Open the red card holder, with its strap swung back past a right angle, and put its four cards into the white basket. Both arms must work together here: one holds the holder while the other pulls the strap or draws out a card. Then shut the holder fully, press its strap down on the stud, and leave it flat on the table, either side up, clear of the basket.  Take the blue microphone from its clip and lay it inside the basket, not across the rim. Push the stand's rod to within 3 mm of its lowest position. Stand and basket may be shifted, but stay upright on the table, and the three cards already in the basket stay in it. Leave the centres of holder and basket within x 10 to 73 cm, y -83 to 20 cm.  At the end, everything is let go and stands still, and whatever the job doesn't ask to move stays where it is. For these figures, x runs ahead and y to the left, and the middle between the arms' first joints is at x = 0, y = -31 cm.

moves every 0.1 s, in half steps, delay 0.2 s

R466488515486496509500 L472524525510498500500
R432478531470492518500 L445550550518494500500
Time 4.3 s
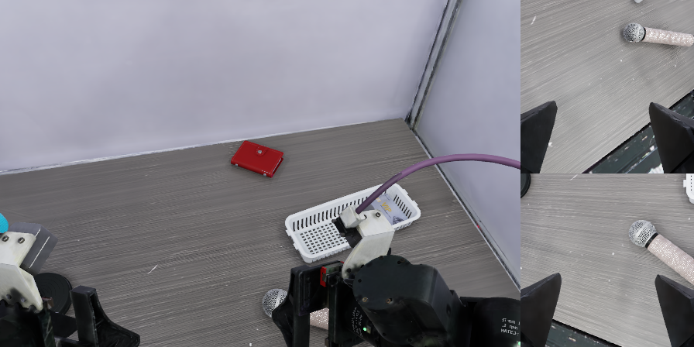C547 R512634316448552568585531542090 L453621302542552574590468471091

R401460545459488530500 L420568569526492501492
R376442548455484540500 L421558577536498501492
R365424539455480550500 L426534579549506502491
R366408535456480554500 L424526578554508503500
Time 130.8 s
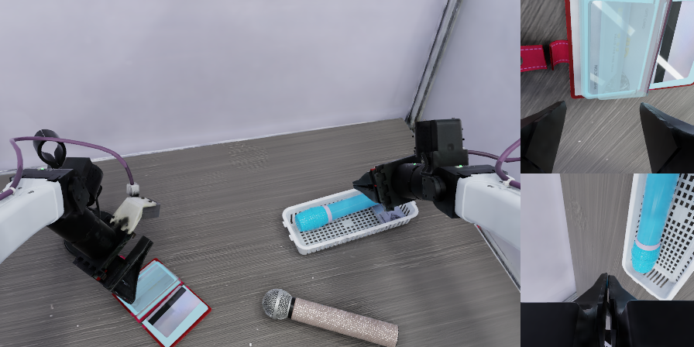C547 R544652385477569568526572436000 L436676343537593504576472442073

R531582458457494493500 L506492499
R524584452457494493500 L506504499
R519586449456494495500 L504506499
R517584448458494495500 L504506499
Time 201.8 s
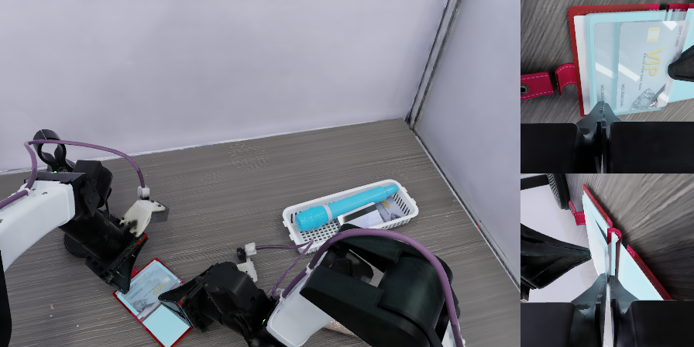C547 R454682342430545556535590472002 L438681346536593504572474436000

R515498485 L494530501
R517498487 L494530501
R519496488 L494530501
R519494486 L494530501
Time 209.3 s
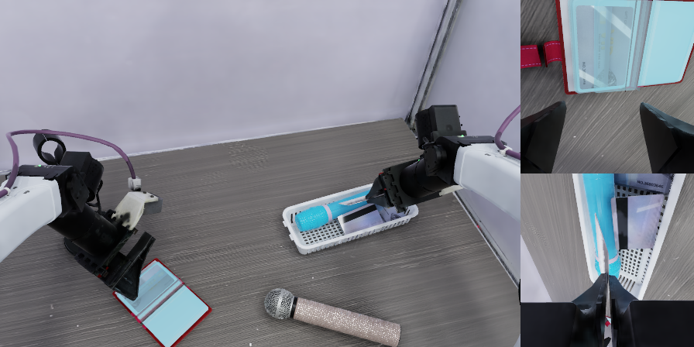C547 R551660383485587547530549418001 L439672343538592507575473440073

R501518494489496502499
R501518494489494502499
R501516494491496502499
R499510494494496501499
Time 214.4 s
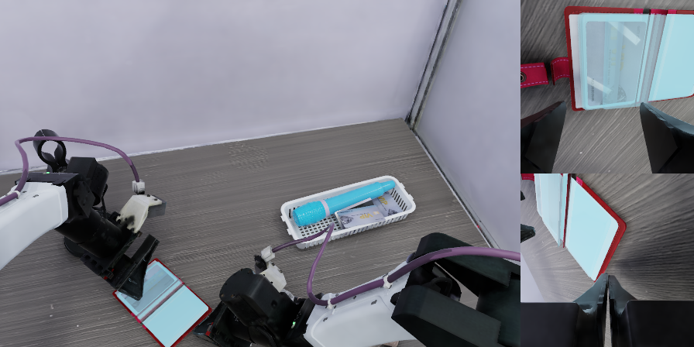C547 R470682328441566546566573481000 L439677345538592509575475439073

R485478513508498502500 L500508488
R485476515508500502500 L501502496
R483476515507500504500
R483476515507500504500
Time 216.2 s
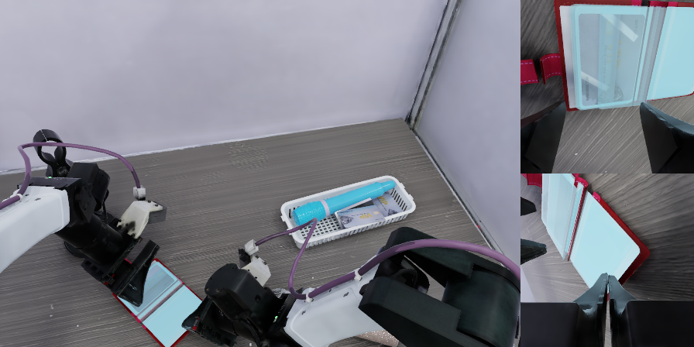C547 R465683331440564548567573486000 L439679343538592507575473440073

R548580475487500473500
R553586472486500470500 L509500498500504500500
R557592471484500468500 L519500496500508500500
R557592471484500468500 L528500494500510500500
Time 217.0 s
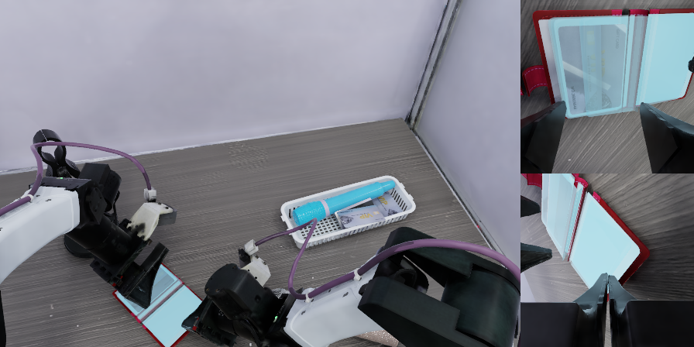C547 R465684331440564548567573486000 L443679342538592505573474436073

R557592471484500468500 L539500490500512498500
R557592471484500468500 L539498490499510496500
R557592471484500468500 L537496489500510492500
R557590471486500469500 L537496491498508489500
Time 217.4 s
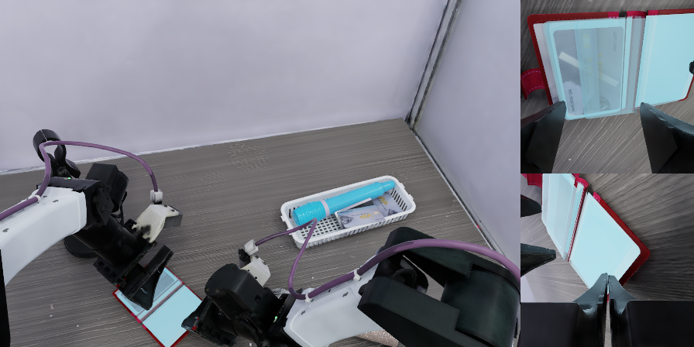C547 R465684331440564548567573486000 L444679342534594505572477435073

R556590469486500469500 L537496491499508487500
R548574475489500475500 L535496491499508487500
R539558481492500482500 L534496493499508487500
R529540488494500489500 L532496492499506487500
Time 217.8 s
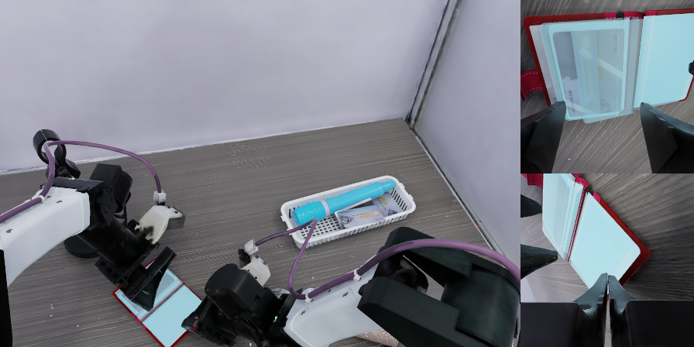C547 R465684331440564548567573486000 L445680342533594505572478434073

R518522492497500495500 L530496494499506487500
R517504489498500498500 L527496496499506487500
R517484487500500502500 L526496495499506487500
R527466479499502506500 L523496497500504490500
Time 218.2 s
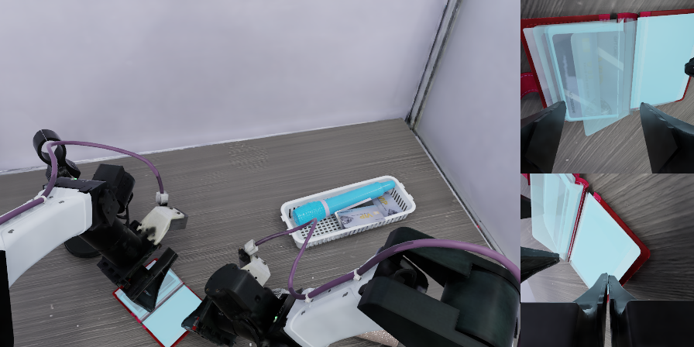C547 R465683331440564548567573486000 L446679341534594504571477434073

R534454476498506510500 L513498499499502494500
R536448475498506512500
R531456480497510514500
R529472477493510513500
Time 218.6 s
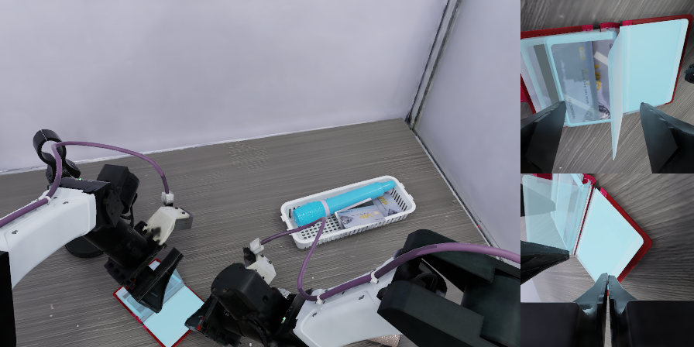C547 R467679330439562549565575487000 L449679341538592503569474432073

R527484479492508511500
R522486482491508512500 L496502501
R517484485493508513500 L495502503
R517482485495508513500 L496502501
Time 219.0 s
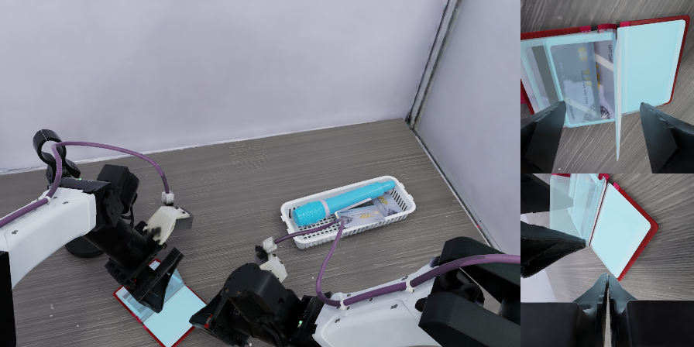C547 R470673329438559551561578485000 L449679341539592503568473432073

R515480487495506513500 L496502501
R513476486497506516500 L496502501
R510480490497506514500 L496502501
R508488489498504512500 L498502502
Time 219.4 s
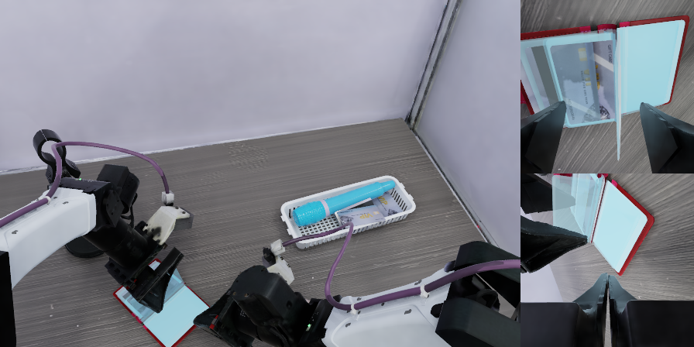C547 R472672328437558552558579482000 L449679341539592503568473432073

R506492491498502508500
R506496491498502508500
R506496489497502505500
R506496489497502505500
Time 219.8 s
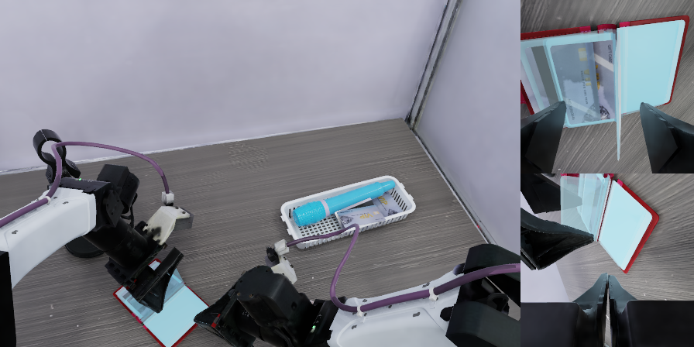C547 R472670328436556553556581481000 L449679341539592503568473432073

R504496491497502505500
R503494496
hold
hold
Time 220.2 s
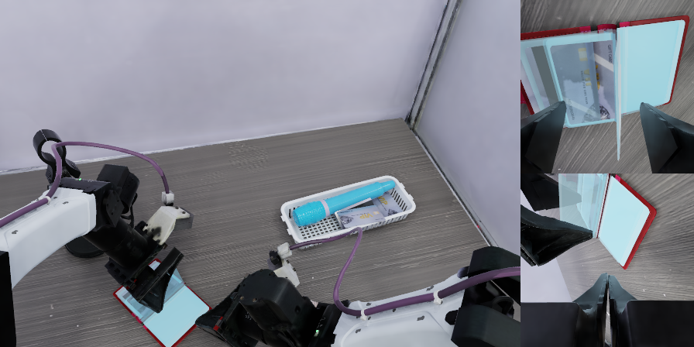C547 R473670326436556552554582480000 L449679341539592503568473432073

hold
hold
hold
L495490495500498500500
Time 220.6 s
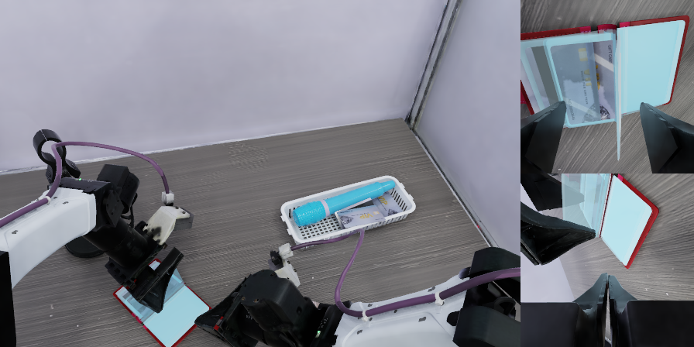C547 R473669326435555553553582479000 L449679341539592503568473432073

L492478490500494500500
L493468482500490500500
L497460475500490502500
L510452463500490502500
L524446456500490502500
L534442454502492500493
L540442457504494501493
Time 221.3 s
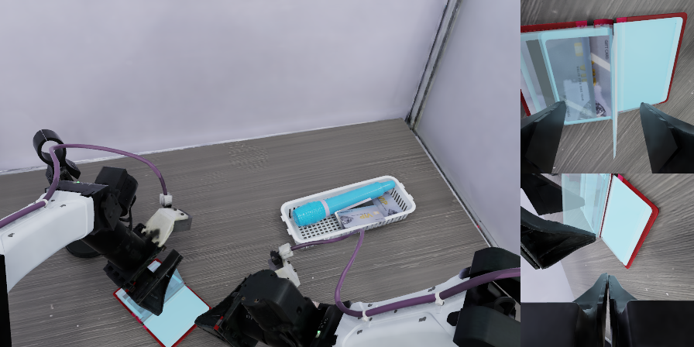C547 R473669326435555553553582479000 L450678339539592503570472434073

L529450469506494501495
L521464478505492503489
L516474483505492503490
L515478485505494503493
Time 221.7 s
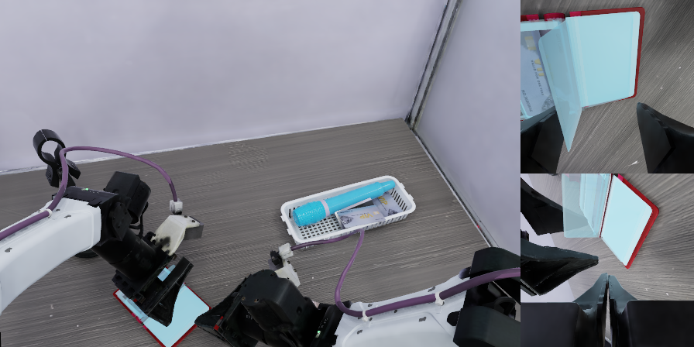C547 R473669326435555553553582479000 L456675332540592502570471434065

L513476488508494502500
L510474492510494502491
L505476495510494502491
L507478497510494502494
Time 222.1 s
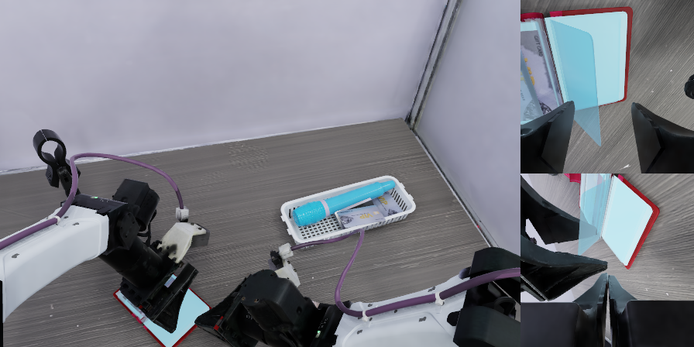C547 R473669326435555553553582479000 L458676329539592500570470435056

L506482499510496502500
L504482501510496502500
L502476502510496502500
L499472504510496502500
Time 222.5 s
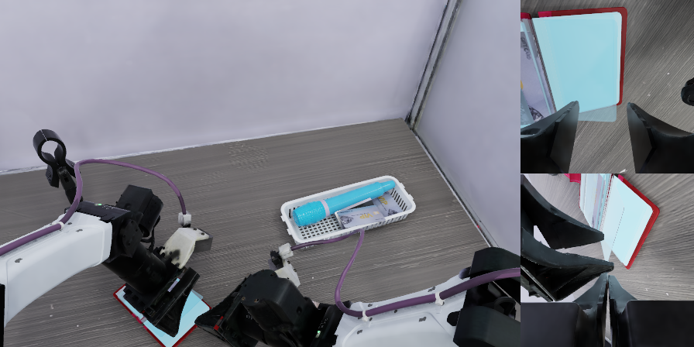C547 R473669326435555553553582479000 L460678328539592501571470436048

L497470505509494504500
L497470504507496504500
L497470504507496504500
L498472502508496502500
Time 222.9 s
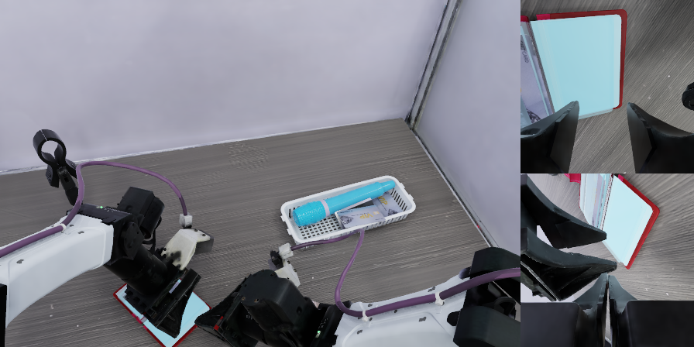C547 R473669326435555553553582479000 L460678328539592501571471436048

L498480502506498501500
L496492497
L498504498
L499508496
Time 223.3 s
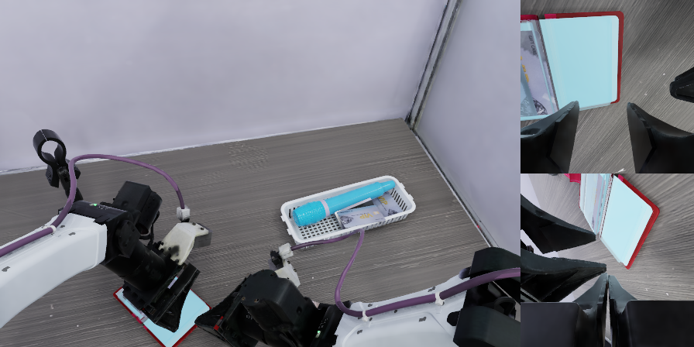C547 R473669326435555553553582479000 L460674329539592506572474435048

L499508496
L499508496
L499508496
L500506498
L500506498
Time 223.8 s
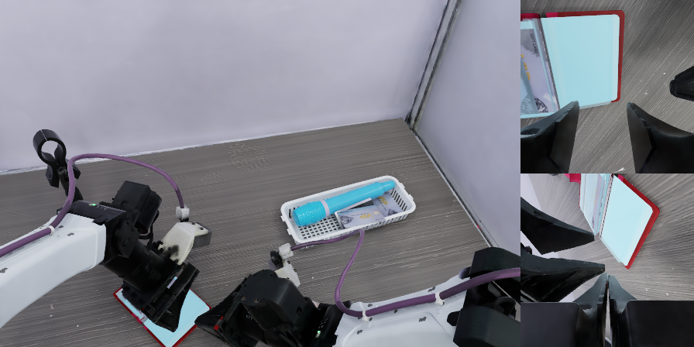C547 R473669326435555553553582479000 L460674329538592507572474436048

L500506498
L500504498
L500504498
L500504498
L500504498
L500504498
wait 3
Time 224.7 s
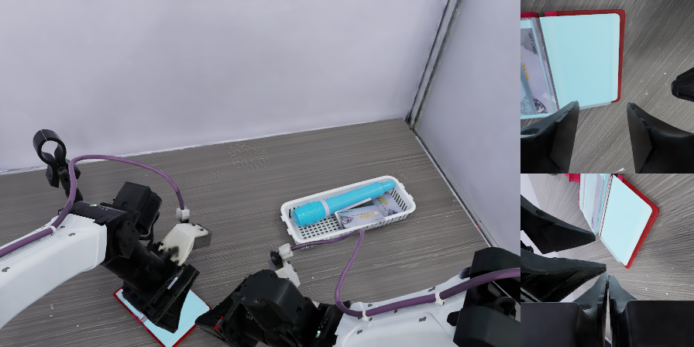C547 R473669326435555553553582479000 L460675328538592506572474436048

hold
R495502503500500502514 L480490518498500500492
R493504505499500504505 L458478536498500500492
R493504505 L459476540500500500494
R476514517500504512500 L445470556504500499488
R461526533496510520507 L439472557505502497489
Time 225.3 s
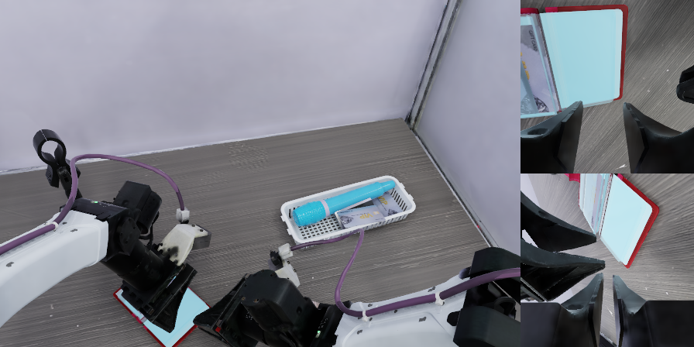C547 R473669326435555552553582479004 L458675330537593503572473436041

R448536544495512525510 L434484564503504496478
R440534553494514529509 L429498567503502496485
R433506557499512533505 L438508554503504496482
R426482560503512535500 L447512546503504496492
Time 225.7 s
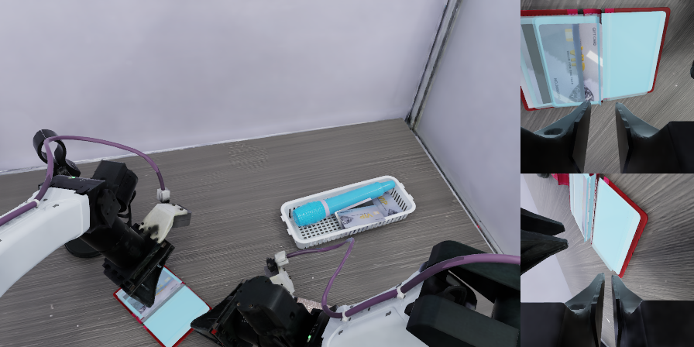C547 R471677327435556552551582475008 L449673339537593505573474437021

R441470549504508531500 L469502530503506496495
R452482543503506523500 L478502528505504495494
R459494538503504517500 L483506525505504495494
R464496533503504513500 L487502524507502495500
